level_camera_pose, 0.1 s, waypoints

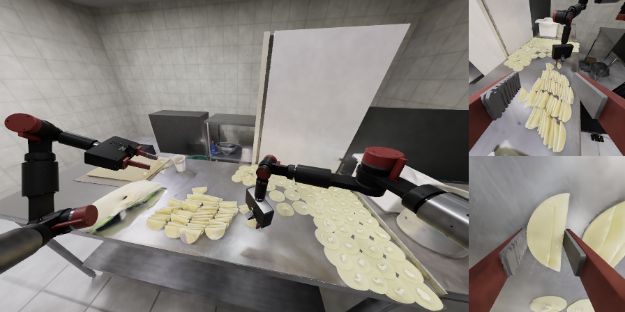R 99 571 376, -1 100 3, -39 -4 92, 41. L -328 276 432, 89 43 11, 12 -1 -99, 60. Base. Camera 583, 0 50 87, 100 0 0
R525643344499600503461496592041 L418569358589543511512499401060 B500500500

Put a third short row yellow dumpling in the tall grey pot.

R525643344498600503461497592040 L418569358589543511513499401060
